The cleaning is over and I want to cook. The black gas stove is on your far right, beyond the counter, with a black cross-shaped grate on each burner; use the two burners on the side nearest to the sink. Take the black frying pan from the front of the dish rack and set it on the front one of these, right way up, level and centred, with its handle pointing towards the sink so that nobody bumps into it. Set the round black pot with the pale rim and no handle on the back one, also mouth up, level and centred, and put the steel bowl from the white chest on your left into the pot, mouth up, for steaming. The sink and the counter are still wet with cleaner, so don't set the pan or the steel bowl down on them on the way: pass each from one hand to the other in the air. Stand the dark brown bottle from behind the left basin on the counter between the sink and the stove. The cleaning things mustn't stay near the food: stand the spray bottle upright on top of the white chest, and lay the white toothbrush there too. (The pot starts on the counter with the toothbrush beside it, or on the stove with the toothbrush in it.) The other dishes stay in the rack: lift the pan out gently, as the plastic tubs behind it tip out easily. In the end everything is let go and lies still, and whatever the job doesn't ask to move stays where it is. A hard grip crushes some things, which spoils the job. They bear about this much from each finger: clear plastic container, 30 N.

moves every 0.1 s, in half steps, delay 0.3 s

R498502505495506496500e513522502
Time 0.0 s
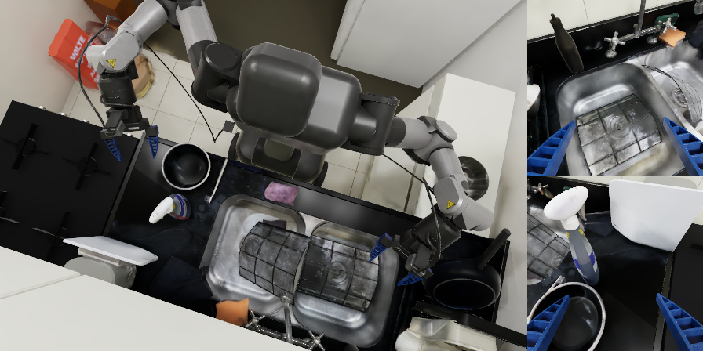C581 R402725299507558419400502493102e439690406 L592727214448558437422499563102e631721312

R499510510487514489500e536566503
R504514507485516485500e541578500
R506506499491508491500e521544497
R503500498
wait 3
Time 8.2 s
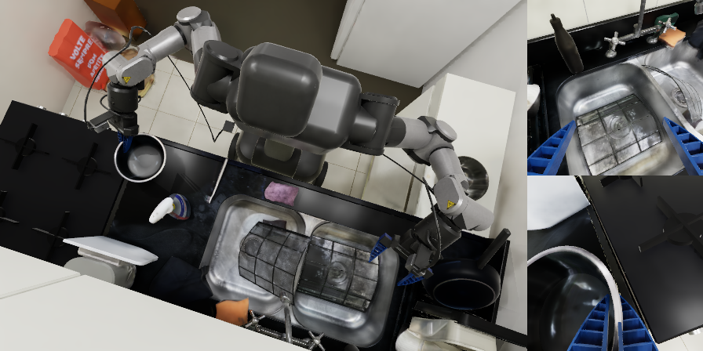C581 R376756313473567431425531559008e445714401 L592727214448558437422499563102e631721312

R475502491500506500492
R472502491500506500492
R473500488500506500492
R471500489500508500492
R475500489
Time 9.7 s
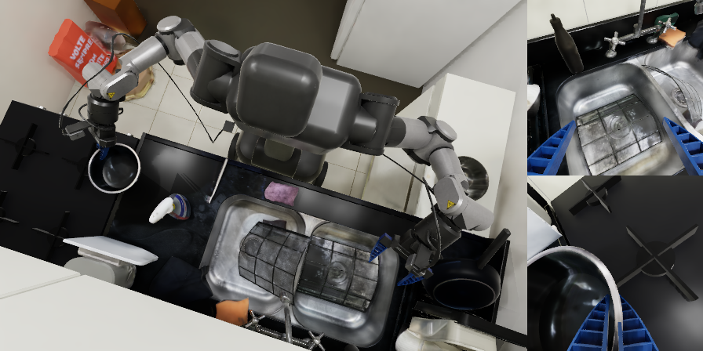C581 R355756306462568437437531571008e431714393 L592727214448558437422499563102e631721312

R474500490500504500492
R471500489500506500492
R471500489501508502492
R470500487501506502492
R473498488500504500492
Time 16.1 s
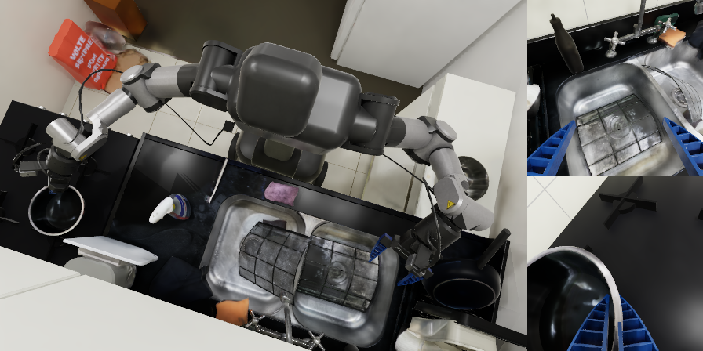C581 R313758276436563456470532590008e407715352 L592727214448558437422499563102e631721312

R491506471498506501492
R491506471497506499492
R491504471497506499492
R495504482
R495504480500502500492
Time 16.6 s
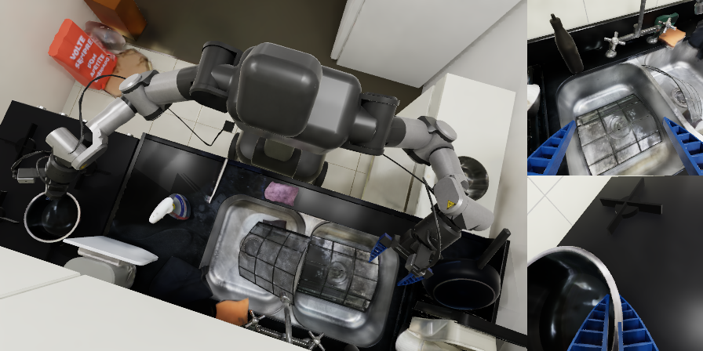C581 R311758270433562458473533590008e406716345 L592727214448558437422499563102e631721312

R492506477498504501492
R492506473498506501492
R491506471498506501492
R492506470498506501492
R496504481
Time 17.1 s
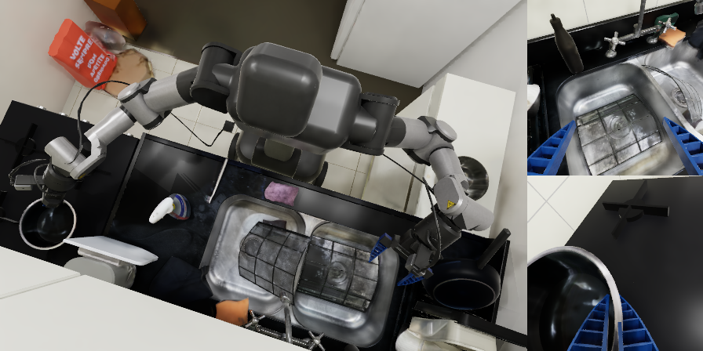C581 R308759264431560460477534591008e406715337 L592727214448558437422499563102e631721312

R496506481499502498492
R492506477498504501492e510496456
R491506471498506501492e510492448
R493508467495506498492
R494504478
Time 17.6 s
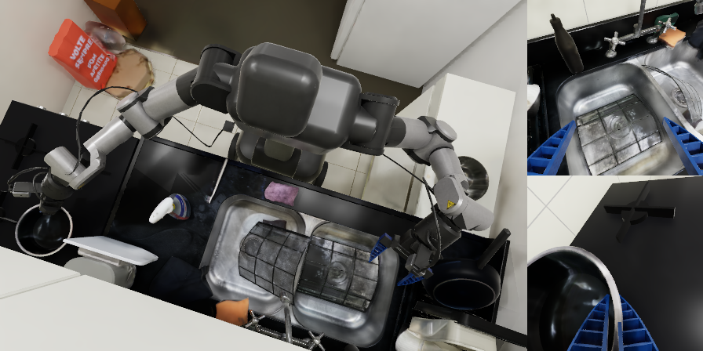C581 R306759260429559463480534592008e407713329 L592727214448558437422499563102e631721312

R500512484500502500492
R499518489
R502524492
R503524496
R502518499500502500540
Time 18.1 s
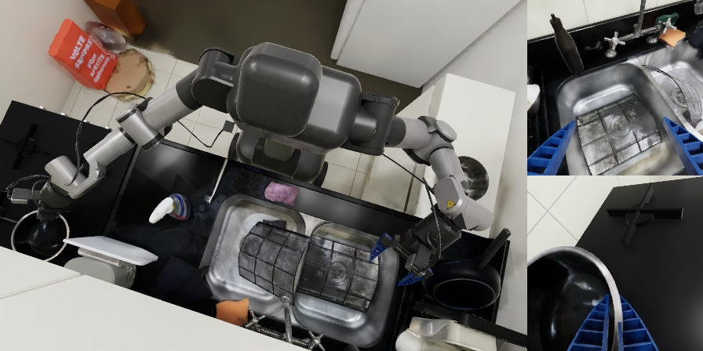C581 R303761255427558464483535592008e408710320 L592727214448558437422499563102e631721312

R503508498500502500540
R504510500501500497532
R505512502503498498512
R503510505
R503508505
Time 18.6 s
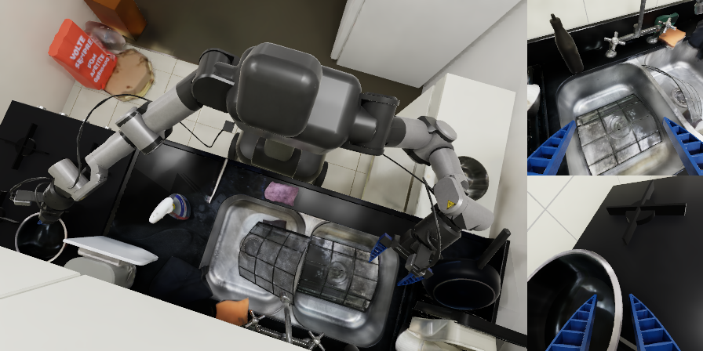C581 R303763253426557464484537592047e409709317 L592727214448558437422499563102e631721312

R502508503
R501506502
R499472507
R499440510
R493422516
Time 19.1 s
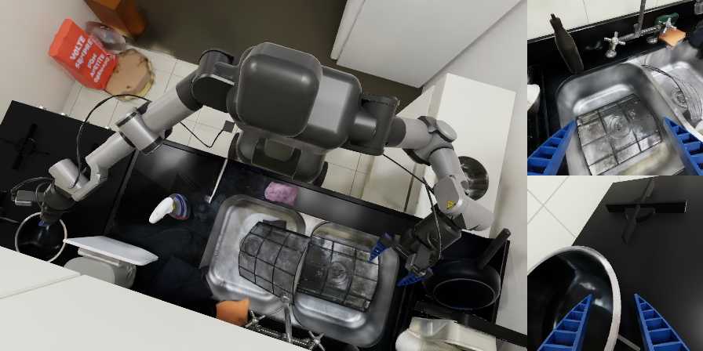C581 R303764254427558465484535592049e408709318 L592727214448558437422499563102e631721312

R495426516
R495454512
R496484505
R499504503
hold
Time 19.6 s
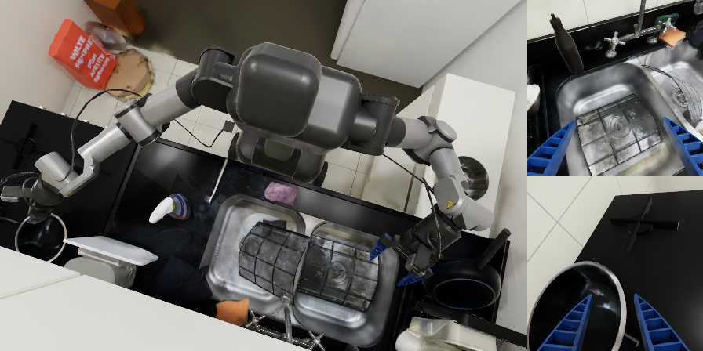C581 R303749256426558464483535592049e406709323 L592727214448558437422499563102e631721312

hold
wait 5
R503498496e500500500
R503492489496498500500e501500502
R508484477494494501500e499502503
R510476469493490504500e500502504
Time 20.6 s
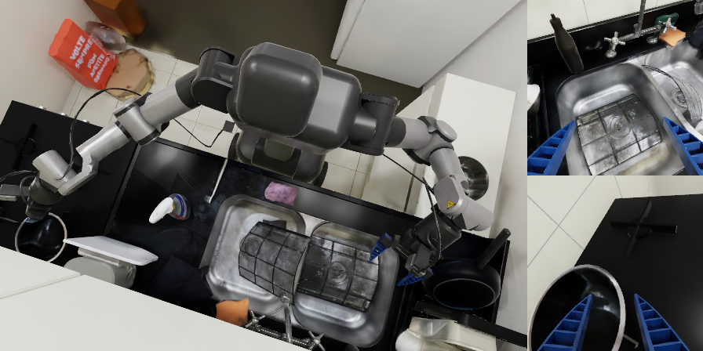C581 R303750257427558465484535592049e406709324 L592727214448558437422499563102e631721312

R514470460491486505500e499502507
R518464454487484505500e498502508
R523456446485480506500e499502510
R530448442484478509500e499502510
R536438437483478510500e497502511
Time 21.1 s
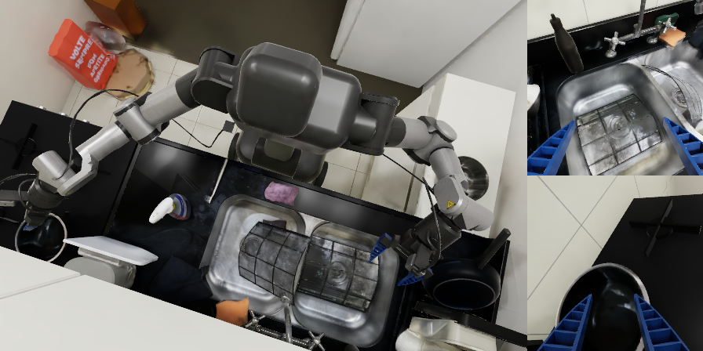C581 R307743247430553452473543586049e406709325 L592727214448558437422499563102e631721312

R545432433480476509500e497500511
R553424431478474510500e498502513
R560418435477472513500e498502513
R568410437476470514500e497502515
R577406441473472513500e497502515
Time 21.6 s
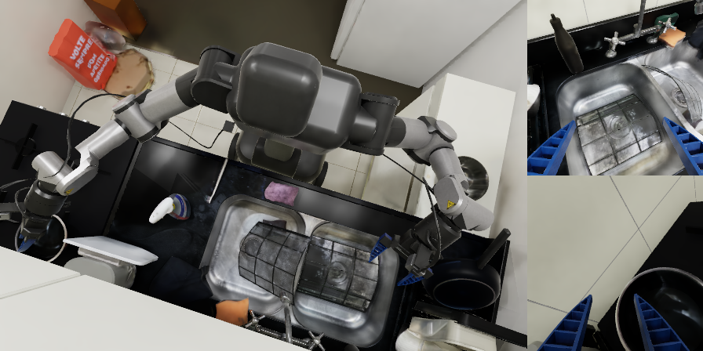C581 R318726229440537429453555569049e405710327 L592727214448558437422499563102e631721312

R583400447470472512500e497502515
R591400454470470512500e497502515
R594396463470472512500e497500515
R599398472471474509500e497500515
R604398481470474508500e498500517
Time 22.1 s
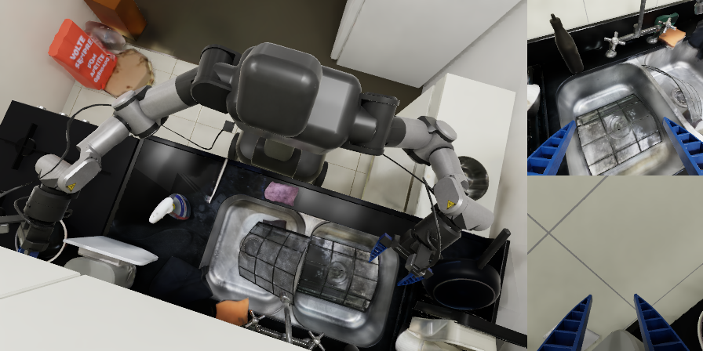C581 R338699213459508409431563536049e405710331 L592727214448558437422499563102e631721312

R604402490470476508500e496500518
R600408499471478505500e496500518
R600414506471478502500e498500517
R595420513473480497500e498500517
R590428518475482496500e498500517
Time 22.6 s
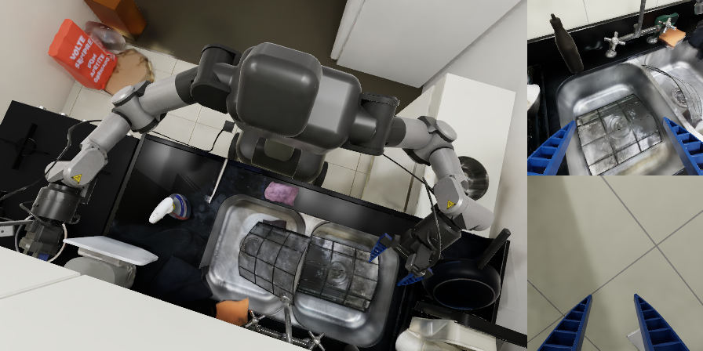C581 R362674209479481404423564504049e404710334 L592727214448558437422499563102e631721312

R585438521476482495500e498500517
R579450522481484490500e498498517
R572458522486486487500e498498517
R569466521489486488500e498498517
R562476520490488487500e500500516
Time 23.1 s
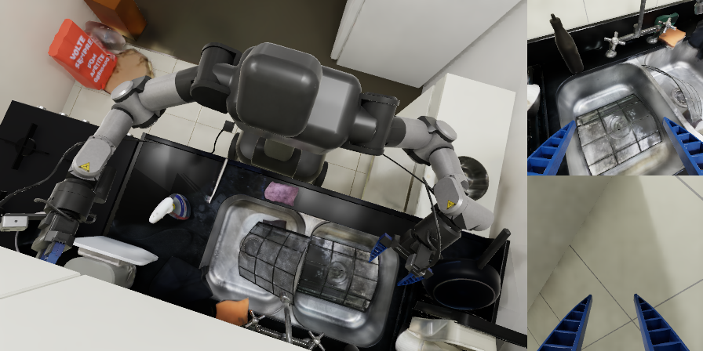C581 R384653214493458410428565475049e404710338 L592727214448558437422499563102e631721312

R557490516496488484500e500500516
R555500513500488484500e499502514
R553506509503488485500e501502513
R552514507506490485500e501500513
R549520505508490486500e499498514
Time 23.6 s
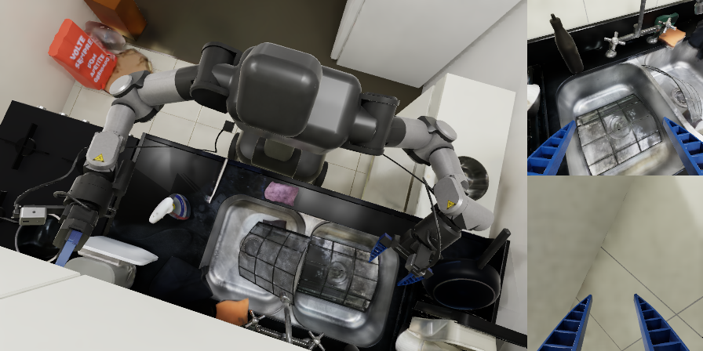C581 R400645219496450413441571462049e403709342 L592727214448558437422499563102e631721312

R549528502511490487500e499498514
R549532502512490489500e500498512
R551536501512490489500e500498512
R547538501513492490500e500498512
R547540501516490491500e499498510
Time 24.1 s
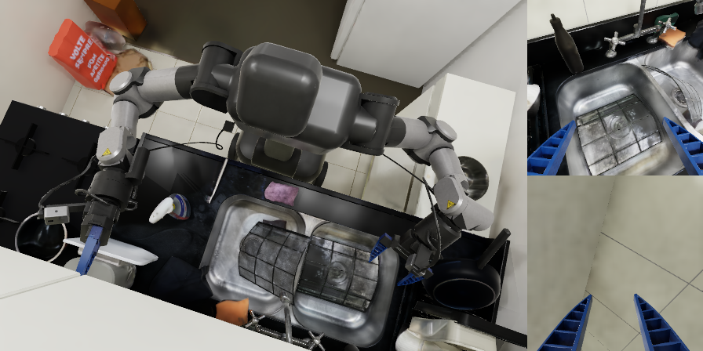C581 R411649220497456410455581462049e403709345 L592727214448558437422499563102e631721312

R544538501515490494500e500498509
R539534504513492495500e499498507
R534532504511494496500e499498507
R531530503510494497500e499498507
R526526501510494497500e500498504
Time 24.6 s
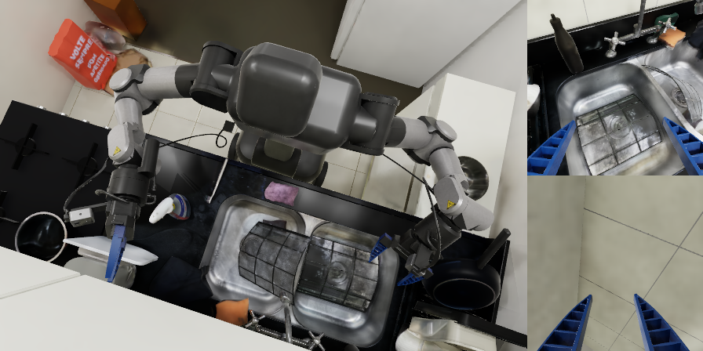C581 R423659220501469405466589470049e403708347 L592727214448558437422499563102e631721312

R520520503506496499500e500498504
R513510502e499498503
R507508501e501500502
R503506501
R503504501
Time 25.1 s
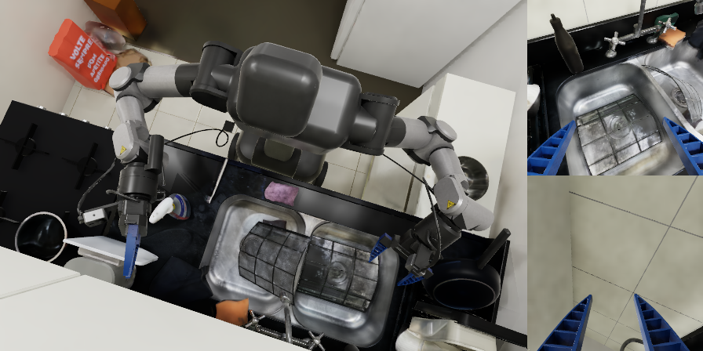C581 R428664221504474404469591474049e403708348 L592727214448558437422499563102e631721312

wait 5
R503504498504500500500e497492499
R510516490508498498500e496490493
R523532480513496499500e495492482
R534554472522496499500e496490472
R547570469530494500500e494486464
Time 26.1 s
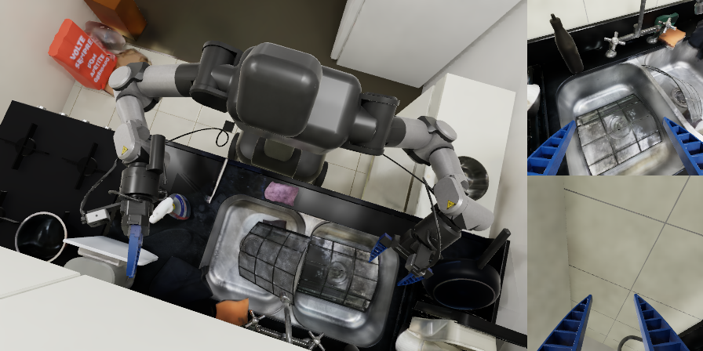C581 R429666220504477403469592476049e403708348 L592727214448558437422499563102e631721312

R562588472535490501500e494482460
R573606480542488506500e493478456
R583626493548484512500e496474452
R587638513554480518500e496470452
R583650538559476524500e498466451
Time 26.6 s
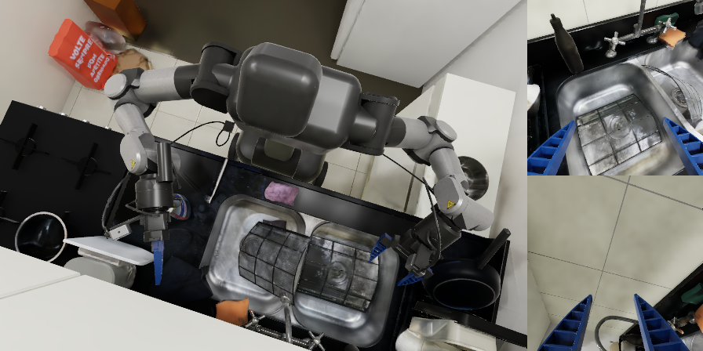C581 R442690213511508401470595505049e401704339 L592727214448558437422499563102e631721312

R575650564560472529500e499462453
R561646588561470532500e500458454
R542638612563468536500e501456456
R519618629562466537500e504456461
R500598640559466536500e503456469
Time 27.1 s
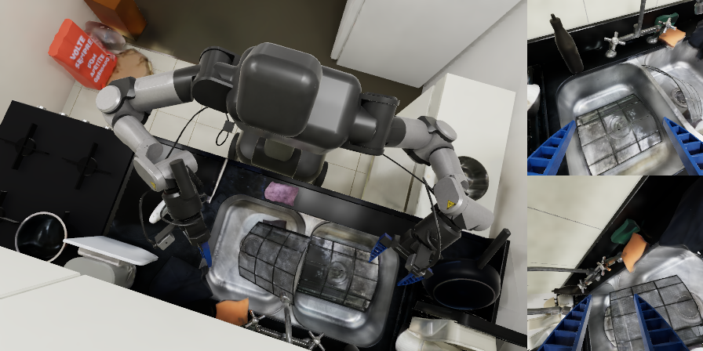C581 R463730227523563426445572543049e401696328 L592727214448558437422499563102e631721312

R485574641555466533500e505456472
R472552639552466531500e505458476
R465532625547470526500e505462481
R465516609540476521500e506468485
R467504585532480516500e503474489
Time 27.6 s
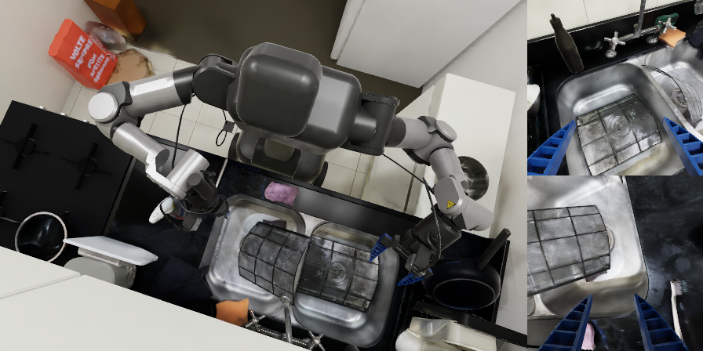C581 R463756265514597478415523547049e402686320 L592727214448558437422499563102e631721312

R473498563525486511500e502480492
R482496533513494507500e503488496
R491496508e501494497
R496498497
R498498497
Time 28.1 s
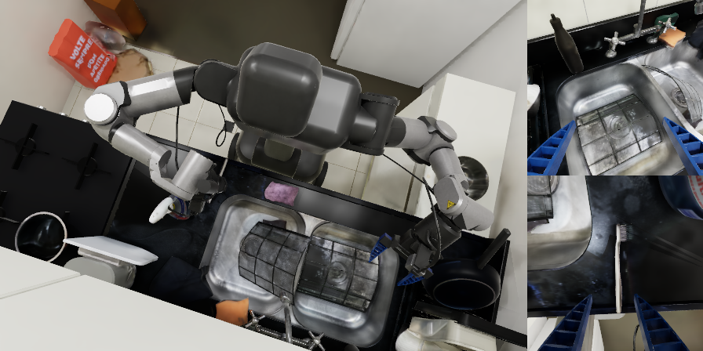C581 R457758286504600506407501536049e402680318 L592727214448558437422499563102e631721312

R496498497
R496498497
R498498497
hold
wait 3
R500522500e501512497
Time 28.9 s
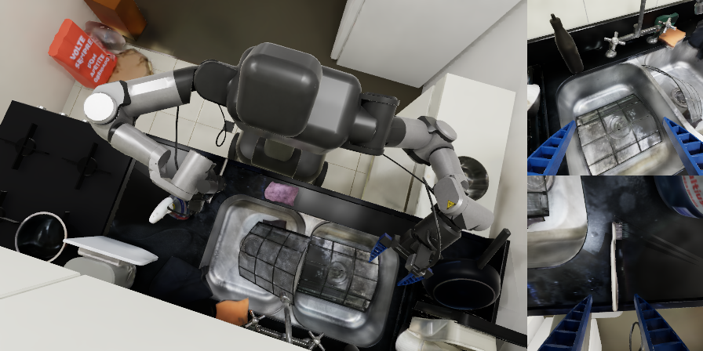C581 R456758286503600507406500535049e402680318 L592727214448558437422499563102e631721312

R501574502e502538495
R504612516503502501500e503560496
R506596527506502499500e504554500
R507546521e501526502
R502512508
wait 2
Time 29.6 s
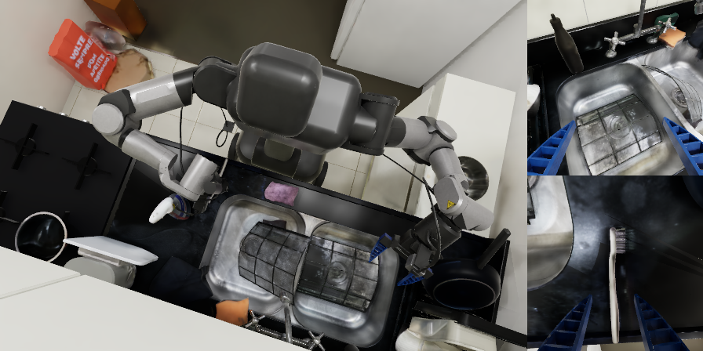C581 R457775287502600507407500536049e403688317 L592727214448558437422499563102e631721312

hold
R501504502
R501508502
R501510502
R500506500
R500506500
R500506500
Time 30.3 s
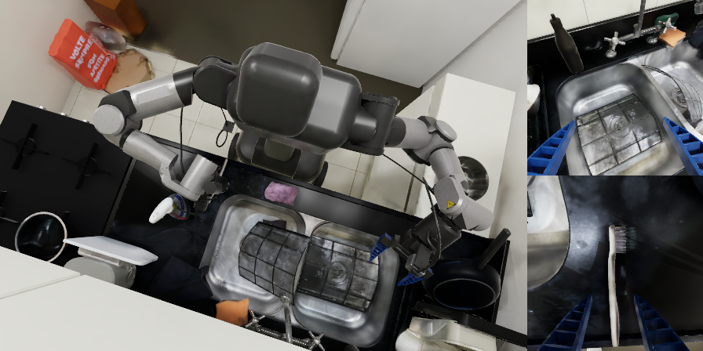C581 R457776288503600507407500536049e403689318 L592727214448558437422499563102e631721312

R501508502
R501506502
R501506502
R503508501
R503508501
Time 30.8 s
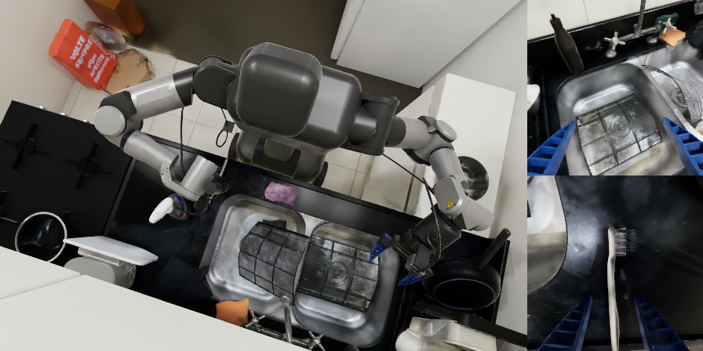C581 R457778287503600507407500536049e403690318 L592727214448558437422499563102e631721312

R500500500
hold
R500498500
hold
hold
R499496498
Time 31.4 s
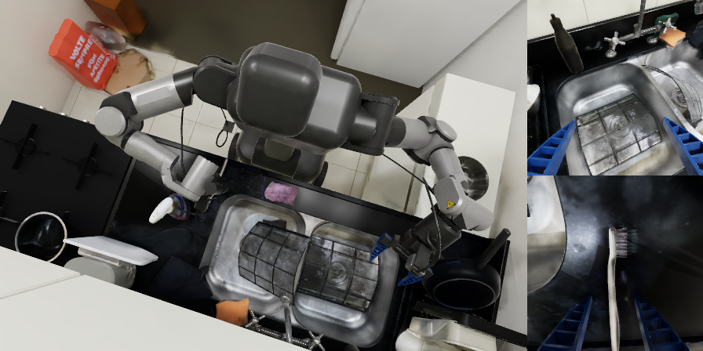C581 R457779288503600507407500536049e403691317 L592727214448558437422499563102e631721312

R499496498500500500460
R499498498498500501460
R499498498498500501465
R500498500500500500484
R500498500500500500493
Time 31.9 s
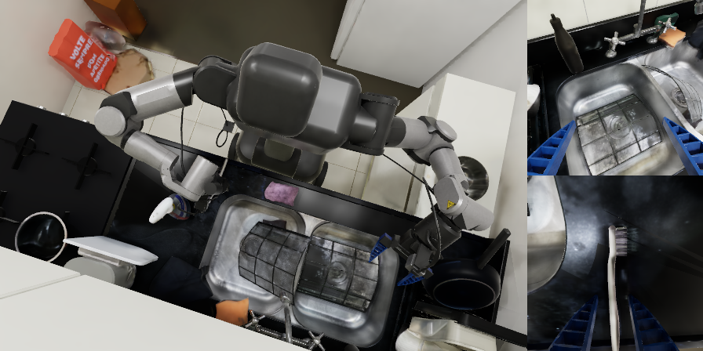C581 R457778287503600507407500536016e403690317 L592727214448558437422499563102e631721312

R500500500500500500493
R500500500500500500493
R500470500
R500442500
R501430497
R502428495
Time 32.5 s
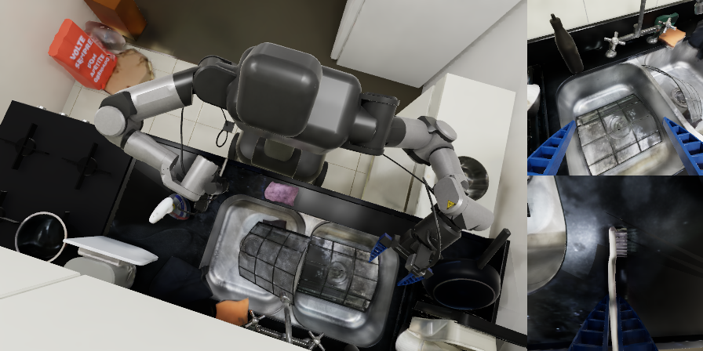C581 R457776288503600508407500536008e403689318 L592727214448558437422499563102e631721312

R502458495
R499486494
hold
hold
hold
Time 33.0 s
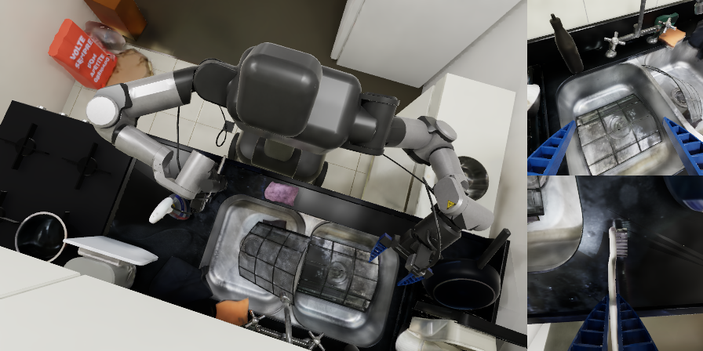C581 R457764287503600507407500536008e402682318 L592727214448558437422499563102e631721312

hold
L490504503501504502500e500502500
L462512514505512509500e496506497
L428520531510524517500e493512495
L397524549513536527500e487518493
L374520566515544535500e484524493
L364506581515548542500e482528492
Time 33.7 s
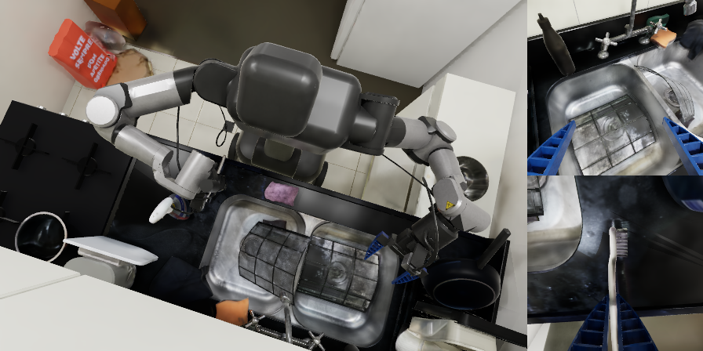C581 R457763288503600507407500536008e402682318 L586729216442557442427494568102e631722312

L363488595516550549500e479530491
L373470601517550555500e476530490
L389452601517548559500e475530489
L409436595515544560500e475528489
L431428585514540558500e475526489
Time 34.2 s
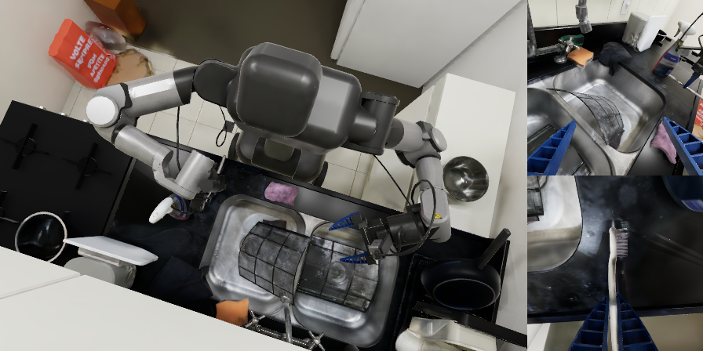C581 R457763288503600507407500536008e402682318 L550728239405528485475462589102e626728310

L452428570515534556500e475524489
L471434555515526551500e477522492
L483444539515520542500e481518495
L491458525510514531500e485512494
L496476514505508518500e491508496
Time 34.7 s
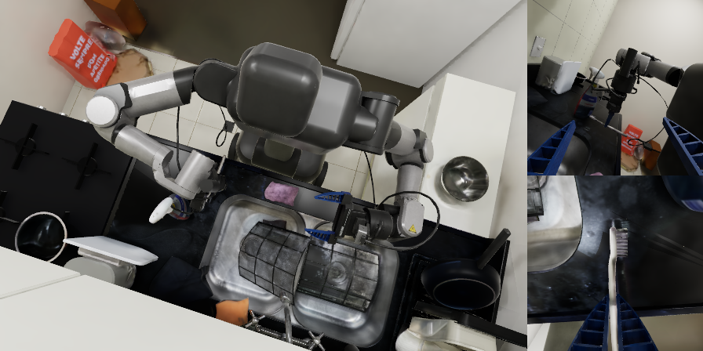C581 R457763288503600507407500536008e402682318 L534709259405476519528452583102e620735307

L497492504503504505500e496504497
hold
hold
hold
hold
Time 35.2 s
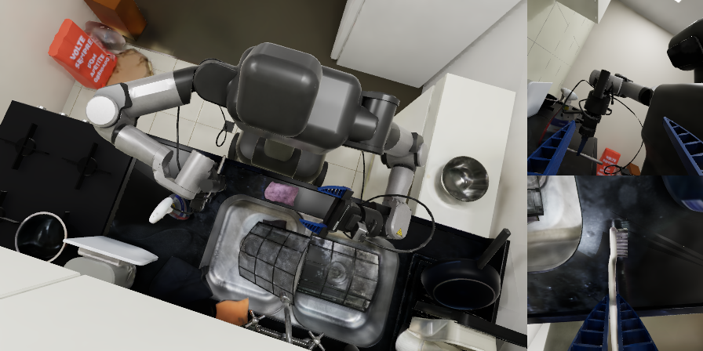C581 R457763288503600507407500536008e402682318 L532704263411461523541453578102e618737307

R511496491496496497493e503502496
R539482467489484488493e506506485
R578458435480470477493e512512473
R612430414469458469493e519516460
R641402403460450461493e524518452
R657372408452444456493e529520449
R659346420446442452493e533522449
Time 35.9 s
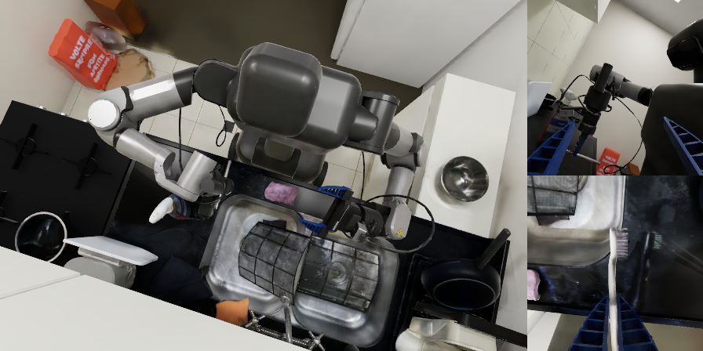C581 R468757279513599498403513519008e404684314 L532704263411461523541453578102e618737307

R653326442446444452493e534522451
R634318461447448454493e537518452
R612322479448454456493e535516460
R584342494454464464493e530514467
R555378504466476471493e525510475
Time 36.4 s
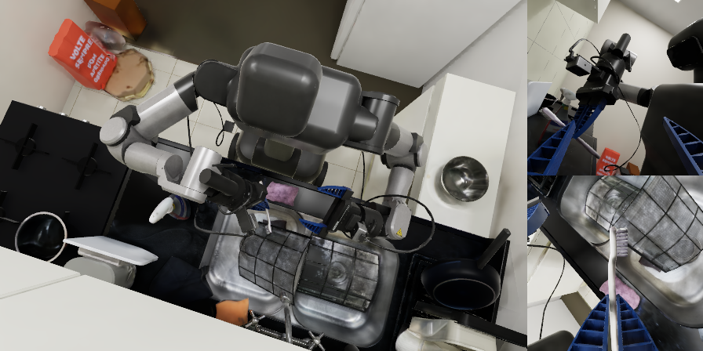C581 R507720260557578476422544456008e412689302 L532704263411461523541453578102e618737307

R531424503480486481493e515508485
R512472500493496492493e508504493
R503494498
hold
hold
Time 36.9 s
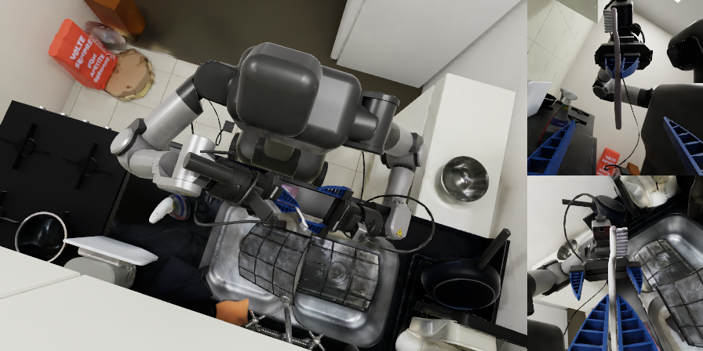C581 R523690259580553472447541426008e418691296 L532704263411461523541453578102e618737306

hold
L481494504e497502495
L440478511498502497500e492506477
L410462523494504494500e486506462
L428462527492504498500e488504466
L469480515e496502484
L493496504
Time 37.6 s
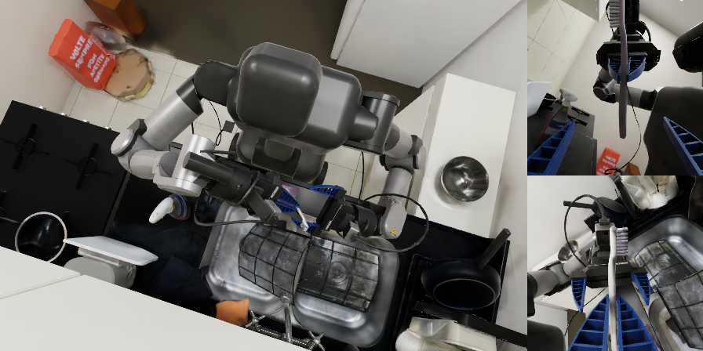C581 R523690259581552472448542426008e418691295 L524701264410463524540452578102e617737305

hold
hold
hold
L499500498502500499460
L500500500502500499460
L500500500500500500460
